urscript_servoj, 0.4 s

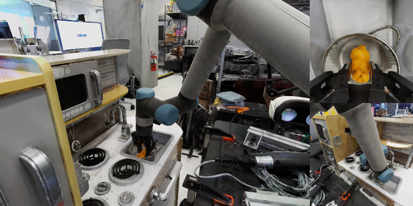R joints -203 -33 99 -160 -89 72, 629 -122 -17, 5 0 -100, -99 10 -5, 33. Camera 291 439 482, 42 -83 -37, -89 -45 0
servoj([-3.5510, -0.5698, 1.7350, -2.7866, -1.5499, 1.2584])
rq_move(155)

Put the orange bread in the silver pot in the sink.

servoj([-3.5489, -0.5544, 1.7307, -2.7976, -1.5503, 1.2611])
rq_move(255)
